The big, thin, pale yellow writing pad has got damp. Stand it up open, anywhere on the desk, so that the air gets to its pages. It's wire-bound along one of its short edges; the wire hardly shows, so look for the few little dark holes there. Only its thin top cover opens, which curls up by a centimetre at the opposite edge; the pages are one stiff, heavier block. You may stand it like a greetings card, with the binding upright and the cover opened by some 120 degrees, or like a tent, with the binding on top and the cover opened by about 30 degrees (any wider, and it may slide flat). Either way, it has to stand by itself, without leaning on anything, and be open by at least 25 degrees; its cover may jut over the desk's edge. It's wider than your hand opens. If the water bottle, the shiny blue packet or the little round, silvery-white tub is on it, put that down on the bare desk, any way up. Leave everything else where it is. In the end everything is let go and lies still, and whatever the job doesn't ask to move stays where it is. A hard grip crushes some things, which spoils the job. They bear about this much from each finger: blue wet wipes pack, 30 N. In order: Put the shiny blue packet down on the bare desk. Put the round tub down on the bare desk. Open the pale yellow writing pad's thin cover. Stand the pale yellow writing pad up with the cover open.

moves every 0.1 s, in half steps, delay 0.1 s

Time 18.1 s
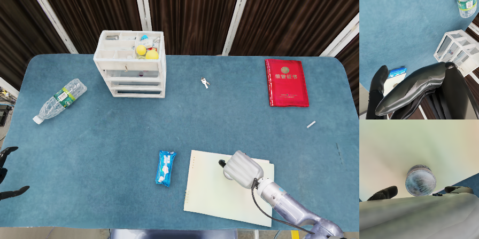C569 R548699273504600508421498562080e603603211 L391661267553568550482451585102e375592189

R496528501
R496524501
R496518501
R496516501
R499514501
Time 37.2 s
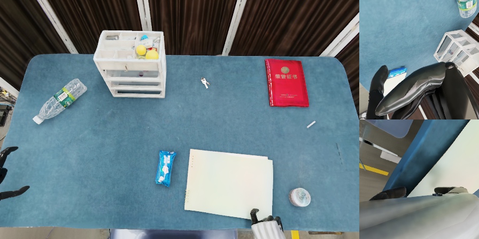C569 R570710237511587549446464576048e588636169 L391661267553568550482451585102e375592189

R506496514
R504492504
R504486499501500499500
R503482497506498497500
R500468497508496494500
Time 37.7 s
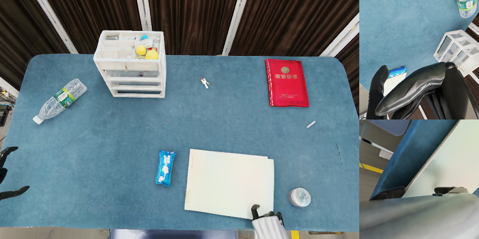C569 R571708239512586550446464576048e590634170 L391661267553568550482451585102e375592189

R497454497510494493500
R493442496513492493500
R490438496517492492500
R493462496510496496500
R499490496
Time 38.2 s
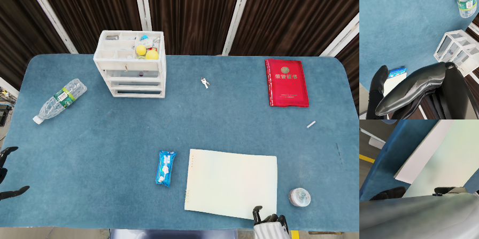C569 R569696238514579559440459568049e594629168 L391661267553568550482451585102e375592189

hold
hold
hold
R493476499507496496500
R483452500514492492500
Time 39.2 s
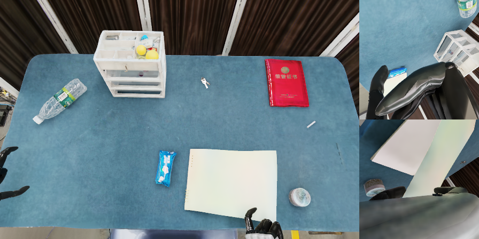C569 R558678238516560579426454550046e596628169 L391661267553568550482451585102e375592189

R436458504531484486494
R432468506531484486491
R432472509531484486493
R458482506518490493500
R460486506518490493494
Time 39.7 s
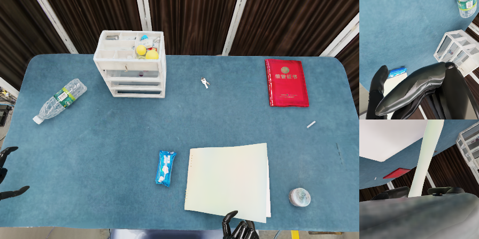C569 R542670240511535593415455527030e591633174 L391661267553568550482451585102e375592189

R451484507523488489494
R453486507518490493500
R463490506511494494500
R466490506510494496500
R470490504508496497500
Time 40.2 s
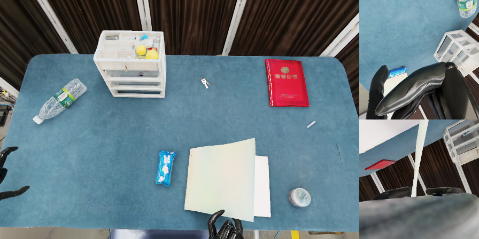C569 R532667241506520598410459514023e588637178 L391661267553568550482451585102e375592189

R476492504506498497500
R480494503504496499500
R484494504
R486494503504498499500
R484494501
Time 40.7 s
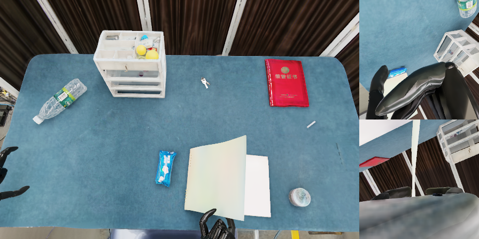C569 R527665242504516599409460510023e587638180 L391661267553568550482451585102e375592189

R483496503504498499500
R489496503
R494498503
hold
hold
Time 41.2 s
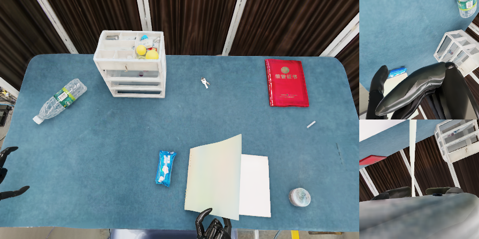C569 R525665242503514599408461508023e587638181 L391661267553568550482451585102e375592189

hold
R497498500500500500479
R499498499500500500479
hold
hold
hold
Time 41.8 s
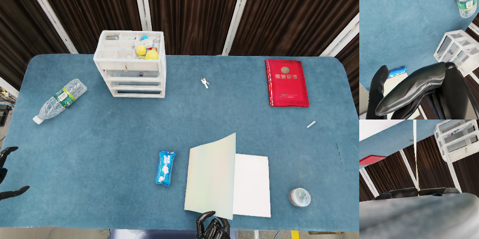C569 R524664242503513599408461508000e588637181 L391661267553568550482451585102e375592189

R503494506497500500500
R504490513494498500500
R506484520489498500500
R506478525486500500500
R504478530486500500500
R504478533483498500500
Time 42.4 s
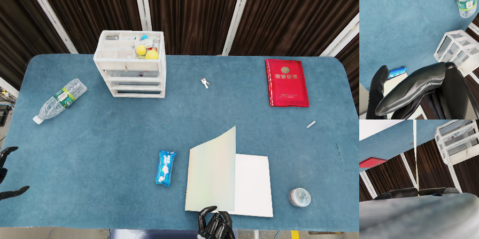C569 R525660246502521598408462510000e594632183 L391661267553568550482451585102e375592189

R504476535482498501500
R504476538480500500500
R504476541480500500500
R506476542480498500500
R506476548477498500500
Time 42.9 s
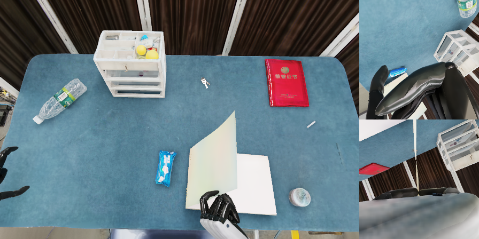C569 R526653256500538593409463515000e602620187 L391661267553568550482451585102e375592189

R504476552475498500500
R506478557475498500500
R506478559473498499500
R506482565472498500500
R507484569470498501500
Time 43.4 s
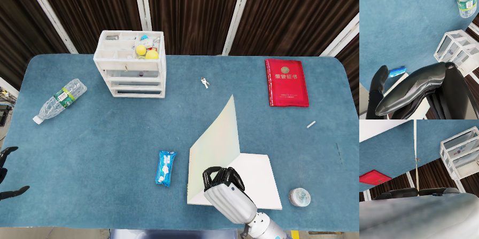C569 R527646272497560580409466523000e608603198 L391661267553568550482451585102e375592189

R506492542482498499500
R506494542482500499500
R509494559473500501500
R507496549480500500500
R510500549482502499500
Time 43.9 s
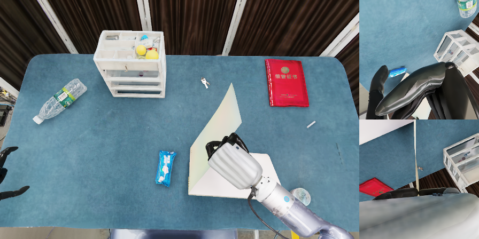C569 R529643284495574568409469528000e607590207 L391661267553568550482451585102e375592189

R511502562475502503500
R513502555480502500500
R511506554487504496500
R514510565490506496500
R513510558492506494500
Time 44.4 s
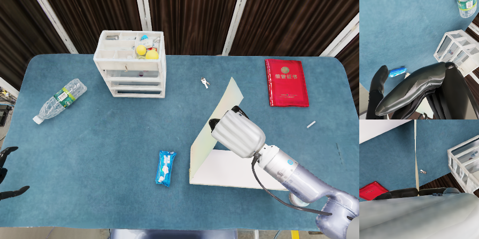C569 R532643301496584554411473536000e601582217 L391661267553568550482451585102e375592189

R510512555496506493500
R511514562499506493500
R511514557499506493500
R510518555500506489500
R510522561500508489500
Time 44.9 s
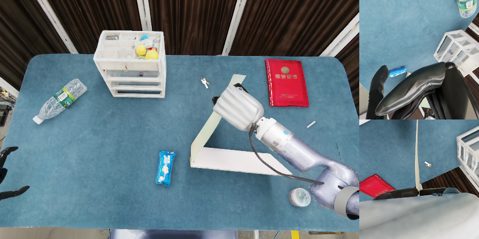C569 R535646314504585553411478541000e596582224 L391661267553568550482451585102e375592189

R508520554500508492500
R507524552499506490500
R510530558500506489500
R506528551501506487500
R503532548500506489500
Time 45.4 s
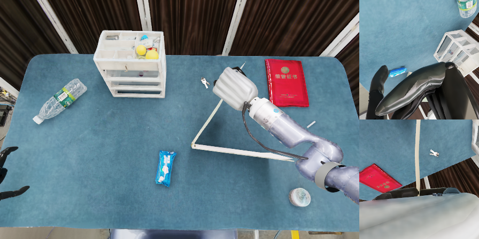C569 R538652331517583554413487547000e587587232 L391661267553568550482451585102e375592189

R504536549499504490500
R504534544499504487500
R497520523500500492500
R497518517499500496500
R499522521499500493500
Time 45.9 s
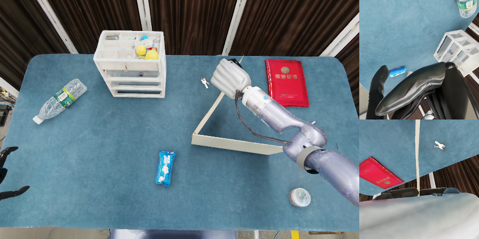C569 R540658340525582552414494550000e579592238 L391661267553568550482451585102e375592189

R497522520499500493500
R496518516
R497516511500498497500
R494514508501498496500
R494512508
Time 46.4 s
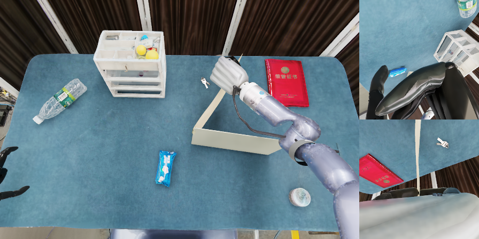C569 R541661345528580552414497550000e573596241 L391661267553568550482451585102e375592189

R497512508499500496500
R497512508
R497510506
R496506501
R496504499
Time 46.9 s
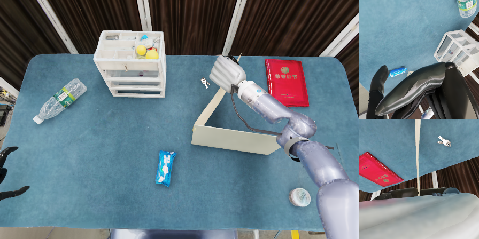C569 R541663347530580552414499551000e570598241 L391661267553568550482451585102e375592189

R496502499
R496502499
R496502499
R496502499
R496502499
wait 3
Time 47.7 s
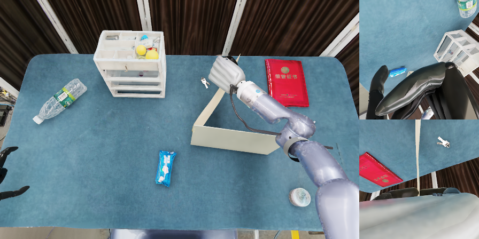C569 R540664347530580552414499550000e569599242 L391661267553568550482451585102e375592189

hold
R500500500500500500540
R500500500500500500540
R501500501500500500524
R501500501500500500508
R501498501500500500505
R500498500
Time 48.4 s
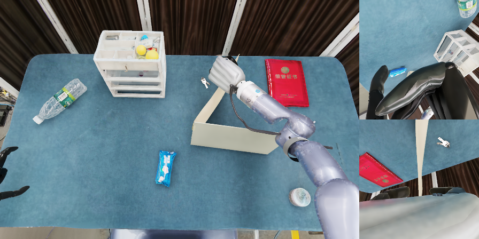C569 R540664347530580552414499550034e569598242 L391661267553568550482451585102e375592189

hold
hold
R503484500
R503468500
R508442492500502500515
R514424480500502500515
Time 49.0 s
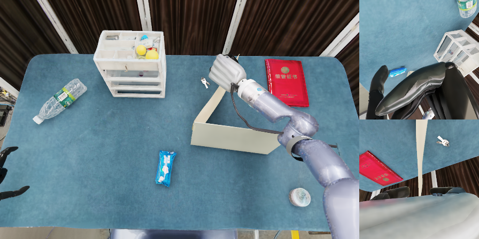C569 R540659346530580552413500550037e572594241 L391661267553568550482451585102e375592189

R527420465501502501531
R537428452500502500527
R538434445499502501536
R538432448499502501527
R525462469499502501513
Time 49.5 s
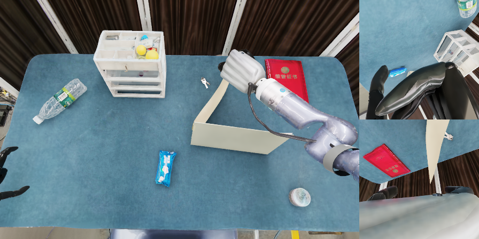C569 R546641335529580552413500549085e585575233 L391661267553568550482451585102e375592189

R510488493500502500505
hold
hold
hold
hold
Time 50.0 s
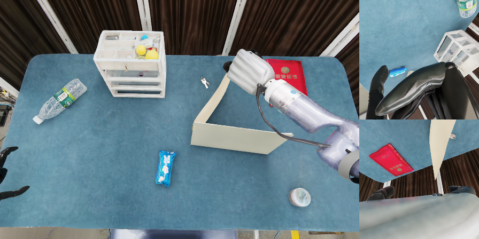C569 R548637332530580552413500550091e587571230 L391661267553568550482451585102e375592189

hold
hold
hold
hold
hold
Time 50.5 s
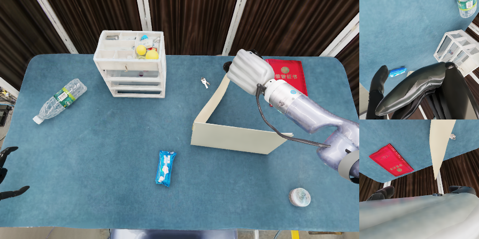C569 R548637332530580552414500550091e587571230 L391661267553568550482451585102e375592189

hold
hold
hold
hold
hold
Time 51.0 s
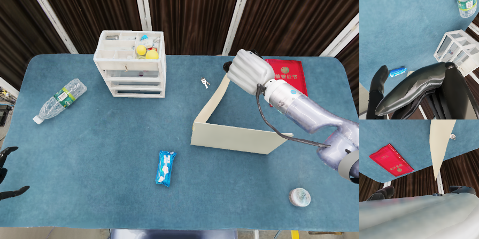C569 R548637332530580552414500550091e587571230 L391661267553568550482451585102e375592189

done
